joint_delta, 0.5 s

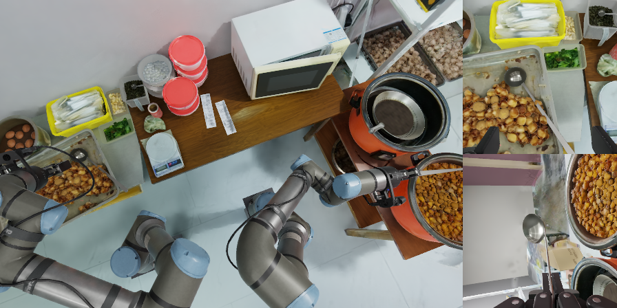R joints -154 -65 -143 10 55 101, -77 -795 405, -18 -95 -26, 6 25 -97, 4. L joints -46 -55 -109 -86 71 41, 379 367 425, 48 -1 -88, -1 -100 1, 88. Camera 0 -135 1242, 25 -9 -96, -35 -94 0

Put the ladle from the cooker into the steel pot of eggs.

R743550502461586472496
